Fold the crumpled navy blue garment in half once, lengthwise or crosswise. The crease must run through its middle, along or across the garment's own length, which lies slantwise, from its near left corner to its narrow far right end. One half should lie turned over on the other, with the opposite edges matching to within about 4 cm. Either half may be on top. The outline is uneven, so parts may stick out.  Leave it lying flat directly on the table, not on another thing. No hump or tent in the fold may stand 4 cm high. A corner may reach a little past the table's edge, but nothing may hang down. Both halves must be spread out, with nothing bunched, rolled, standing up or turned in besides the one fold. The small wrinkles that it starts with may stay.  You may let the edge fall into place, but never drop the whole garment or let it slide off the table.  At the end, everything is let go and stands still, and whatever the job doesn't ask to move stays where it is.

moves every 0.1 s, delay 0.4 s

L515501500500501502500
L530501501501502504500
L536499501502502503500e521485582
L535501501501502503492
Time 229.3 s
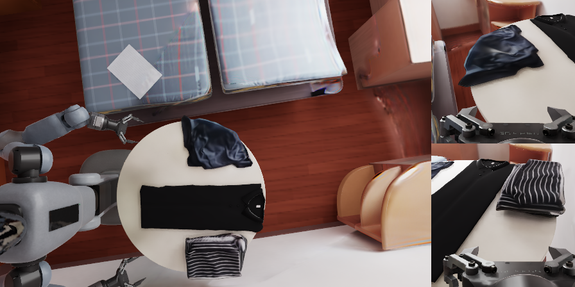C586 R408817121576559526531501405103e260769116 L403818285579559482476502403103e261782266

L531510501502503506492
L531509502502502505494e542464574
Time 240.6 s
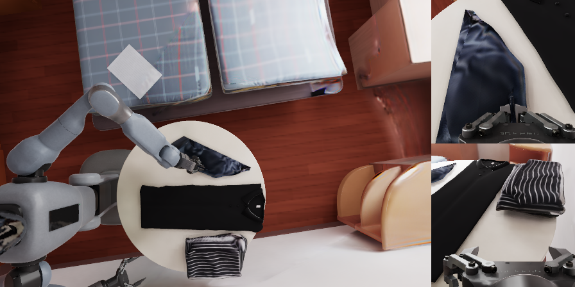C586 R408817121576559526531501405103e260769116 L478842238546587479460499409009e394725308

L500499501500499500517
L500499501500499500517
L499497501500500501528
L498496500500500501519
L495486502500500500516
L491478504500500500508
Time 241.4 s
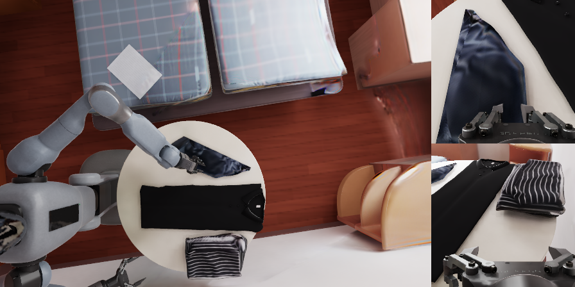C586 R408817121576559526531501405103e260769116 L478841238545587480460499408032e393724308

L461459498
L454464495
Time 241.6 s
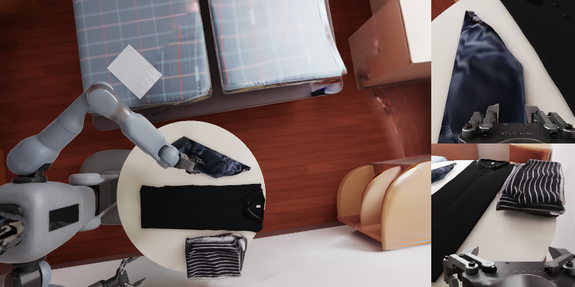C586 R408817121576559526531501405103e260769116 L477839239545587480460500409042e392723310

L460478493
L474489495
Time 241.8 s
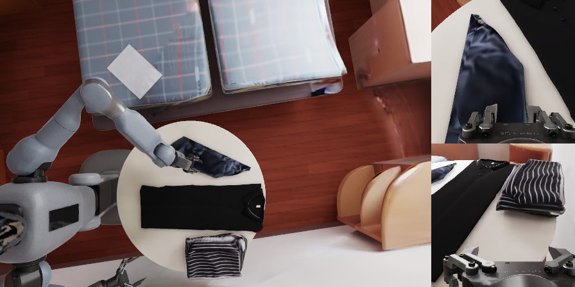C586 R408817121576559526531501405103e260769116 L473832241545587481461500408047e388719314

L482495498
L486496500
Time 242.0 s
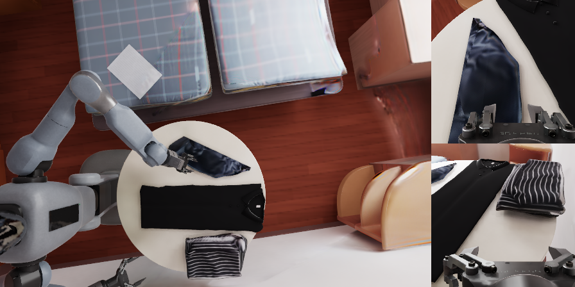C586 R408817121576559526531501405103e260769116 L466823242546587481461500408049e382716318

L489496499
L491497500e497491500
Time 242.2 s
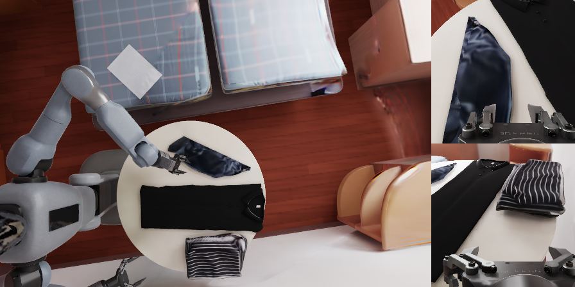C586 R408817121576559526531501405103e260769116 L459820240546587480460500408050e377714322

L493497500e497490499
L493497500
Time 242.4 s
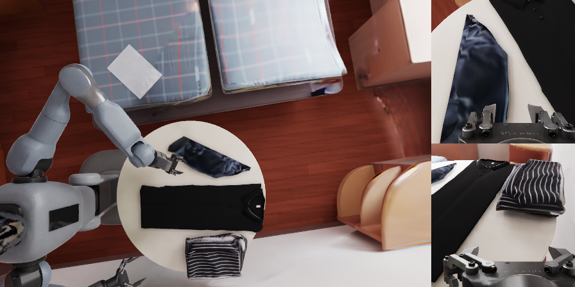C586 R408817121576559526531501405103e260769116 L456819240545587480460500409050e376714323

L493497499
L493497500
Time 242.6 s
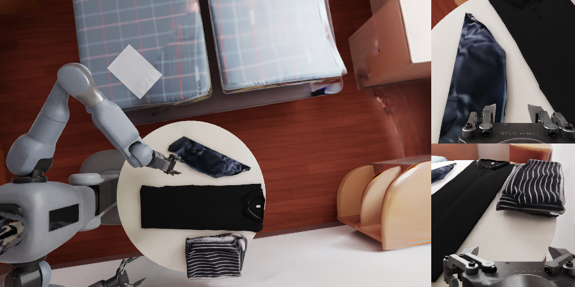C586 R408817121576559526531501405103e260769116 L454818240545587480460500408050e375713323

L495498500
L497499501
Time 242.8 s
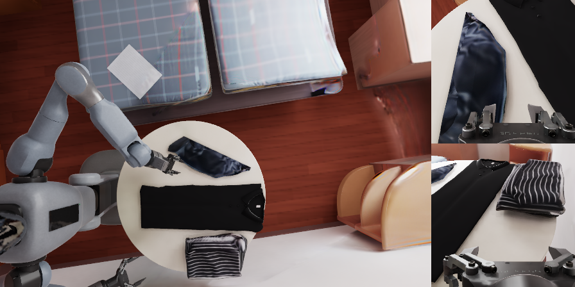C586 R408817121576559526531501405103e260769116 L452818240545587480460500409050e374712323

Le500494499
Le500494498
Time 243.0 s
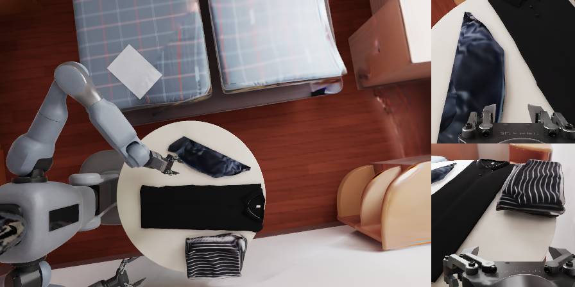C586 R408817121576559526531501405103e260769116 L451817240545587480459500409050e374711323

hold
hold
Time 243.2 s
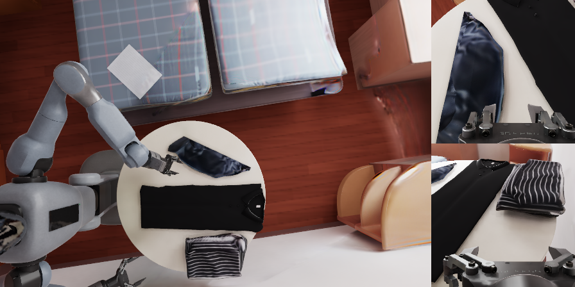C586 R408817121576559526531501405103e260769116 L450817240545587480459500409050e373711324

hold
hold
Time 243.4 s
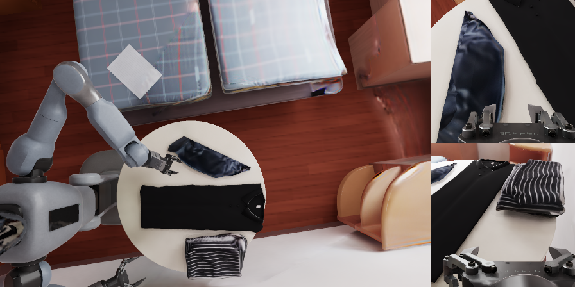C586 R408817121576559526531501405103e260769116 L450817240545587480460500408050e373710324

hold
hold
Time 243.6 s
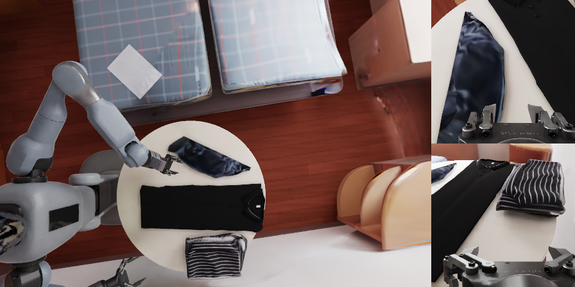C586 R408817121576559526531501405103e260769116 L450817240545587480460500409050e373710323

hold
hold
hold
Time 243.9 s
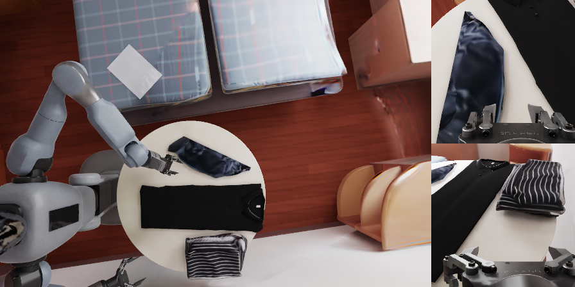C586 R408817121576559526531501405103e260769116 L450817240545587480460500408050e373710323

hold
hold
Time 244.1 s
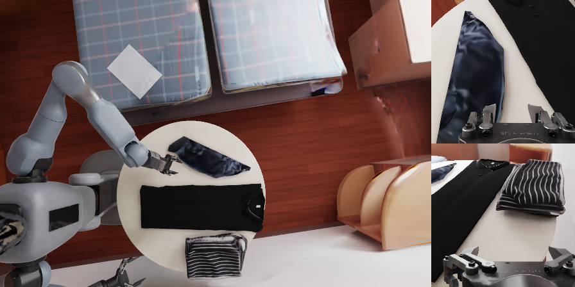C586 R408817121576559526531501405103e260769116 L450817240545587480460500408050e373710323

hold
hold
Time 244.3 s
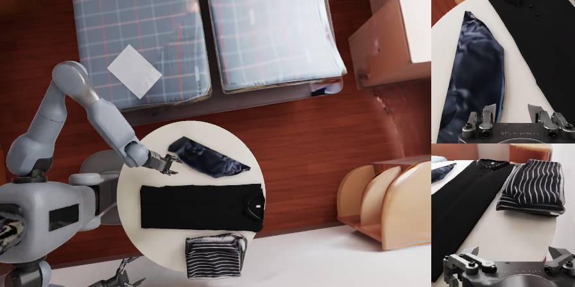C586 R408817121576559526531501405103e260769116 L450817240545587480460500408050e373710323

hold
hold
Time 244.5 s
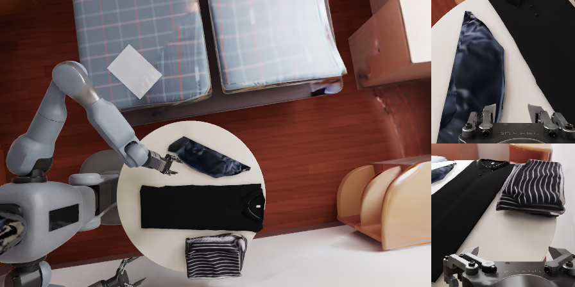C586 R408817121576559526531501405103e260769116 L450817240545587480460500408050e373710323

hold
hold
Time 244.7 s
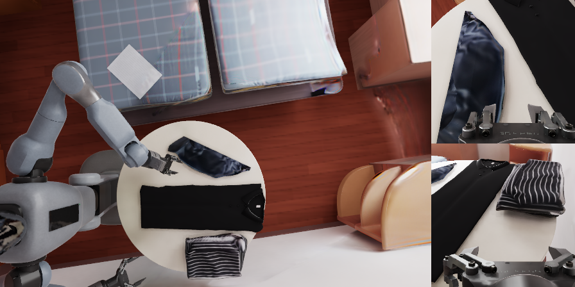C586 R408817121576559526531501405103e260769116 L450817240545587480460500408050e373710323

hold
hold
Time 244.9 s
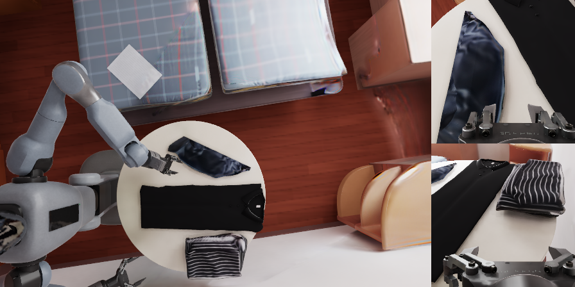C586 R408817121576559526531501405103e260769116 L450817240545587480460500408050e373710323

done
